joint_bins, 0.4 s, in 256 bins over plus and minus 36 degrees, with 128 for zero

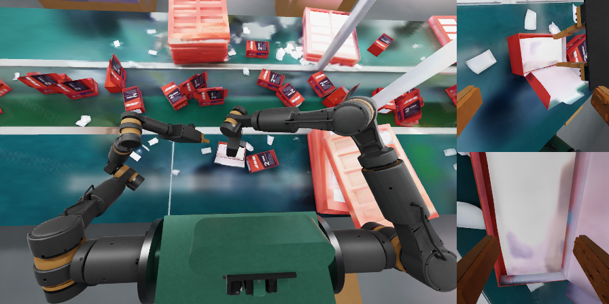R joints 19 114 127 65 144 -50 -20, 373 -13 90, -10 2 -99, -98 19 10, 47. L joints -127 -84 134 -131 -51 104 -66, 374 129 180, 4 -63 -77, -24 -76 61, 72. Camera 108 45 857, 30 -5 -95, -2 -100 5

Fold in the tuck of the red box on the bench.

134 126 132 129 129 124 128 138 128 128 128 128 128 128 128 254
